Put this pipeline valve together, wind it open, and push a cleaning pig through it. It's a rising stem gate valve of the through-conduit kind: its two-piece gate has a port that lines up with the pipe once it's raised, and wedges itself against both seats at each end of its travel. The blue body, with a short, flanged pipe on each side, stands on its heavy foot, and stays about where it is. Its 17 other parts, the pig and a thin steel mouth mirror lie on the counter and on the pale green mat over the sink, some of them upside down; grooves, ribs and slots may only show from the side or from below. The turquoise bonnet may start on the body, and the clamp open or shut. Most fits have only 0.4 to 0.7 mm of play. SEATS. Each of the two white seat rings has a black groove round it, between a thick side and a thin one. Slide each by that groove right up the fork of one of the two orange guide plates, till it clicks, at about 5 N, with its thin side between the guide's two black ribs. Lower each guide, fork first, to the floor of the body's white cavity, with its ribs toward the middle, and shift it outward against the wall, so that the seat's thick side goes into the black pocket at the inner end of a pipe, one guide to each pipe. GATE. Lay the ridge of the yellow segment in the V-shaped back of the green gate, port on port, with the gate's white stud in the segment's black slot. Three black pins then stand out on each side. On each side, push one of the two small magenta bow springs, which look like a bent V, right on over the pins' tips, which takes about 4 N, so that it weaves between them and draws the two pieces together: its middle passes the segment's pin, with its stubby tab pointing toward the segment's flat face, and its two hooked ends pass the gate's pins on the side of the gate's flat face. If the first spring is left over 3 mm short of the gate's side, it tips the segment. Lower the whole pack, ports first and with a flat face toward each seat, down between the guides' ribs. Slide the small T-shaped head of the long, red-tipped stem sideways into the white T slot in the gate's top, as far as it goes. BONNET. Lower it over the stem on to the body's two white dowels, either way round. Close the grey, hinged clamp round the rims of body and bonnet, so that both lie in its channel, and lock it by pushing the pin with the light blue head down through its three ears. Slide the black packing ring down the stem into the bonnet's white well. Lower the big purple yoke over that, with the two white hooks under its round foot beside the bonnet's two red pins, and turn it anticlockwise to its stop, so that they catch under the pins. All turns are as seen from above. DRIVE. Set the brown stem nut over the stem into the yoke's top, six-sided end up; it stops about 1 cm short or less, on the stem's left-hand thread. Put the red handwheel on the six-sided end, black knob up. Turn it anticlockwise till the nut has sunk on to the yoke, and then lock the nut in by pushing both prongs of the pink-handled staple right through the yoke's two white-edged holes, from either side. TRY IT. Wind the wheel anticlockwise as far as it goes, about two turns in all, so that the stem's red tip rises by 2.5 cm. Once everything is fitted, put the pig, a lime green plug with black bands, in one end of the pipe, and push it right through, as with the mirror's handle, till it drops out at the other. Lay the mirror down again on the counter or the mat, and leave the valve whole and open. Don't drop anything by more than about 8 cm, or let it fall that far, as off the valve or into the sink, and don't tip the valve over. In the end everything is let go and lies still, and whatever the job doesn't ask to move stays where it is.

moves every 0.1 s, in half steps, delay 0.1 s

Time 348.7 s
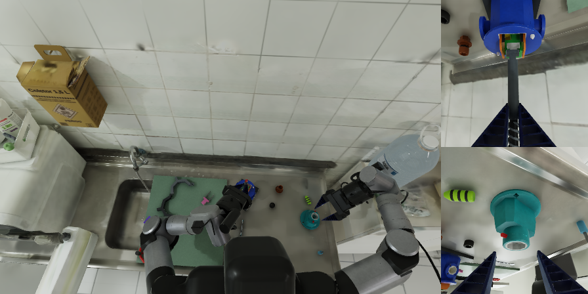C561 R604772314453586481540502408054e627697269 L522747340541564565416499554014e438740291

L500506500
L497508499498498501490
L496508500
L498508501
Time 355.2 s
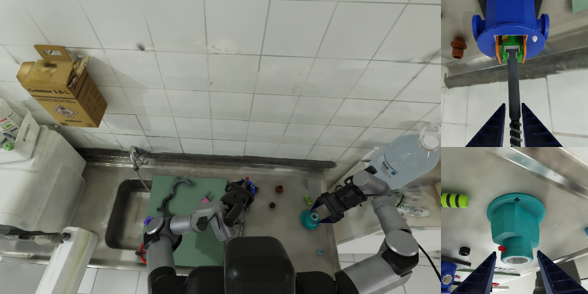C561 R601778312453586481540502408054e628698268 L525750345540564565415499553023e441742291

R495506496
R496502498
R499502498497500499460
R499502498497500499460
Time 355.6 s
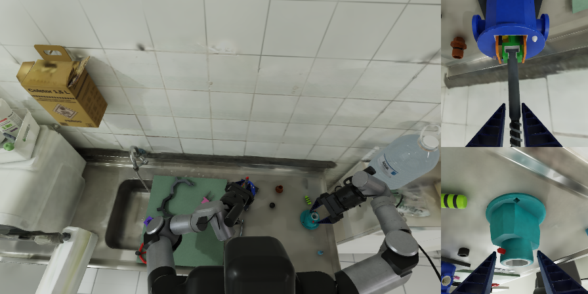C561 R601779312453586481540501408041e628698268 L525750345540564565415499553023e441742291

R499502498500500500460
R499502498500500500461
R500502500500500500461
hold
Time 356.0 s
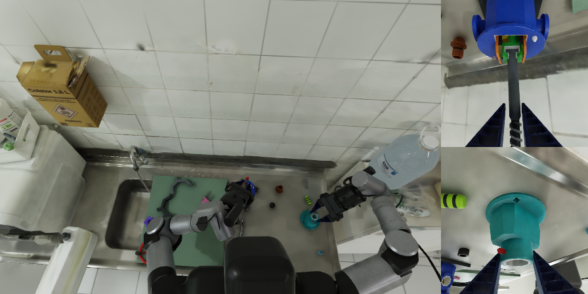C561 R600779312453586481540501408040e628698268 L525750345540564565415499553023e441741291

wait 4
R500488500 L494492494
R499476503 L489484485
R499478503 L491486492
R499476505 L491486492
R499470505 L486482487
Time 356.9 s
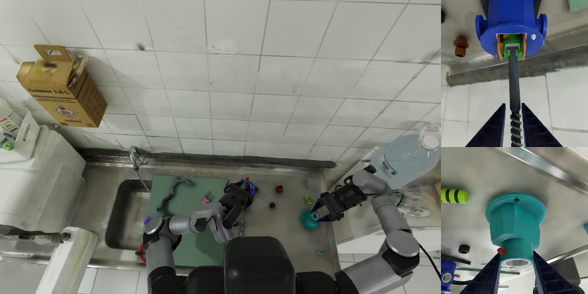C561 R600776312454586480540500408040e628696268 L523748343540565565415499553023e440741291

R498466508 L487478485
R500468507 L488480486
R493470508 L487478494
R489470513 L485474502
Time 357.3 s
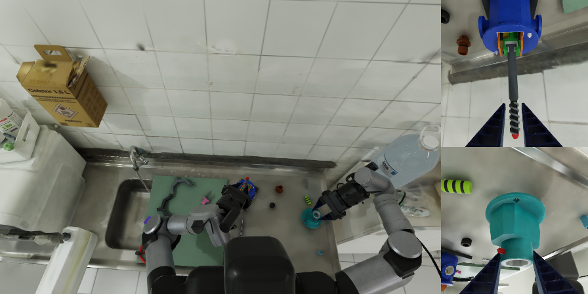C561 R600771313454586480540500408040e628695268 L521744340540565565415499553023e440739292

R486470512 L482474505
R486470512 L482474505
R486472512 L484474504e484472512
R486472512 L485472506e480468514
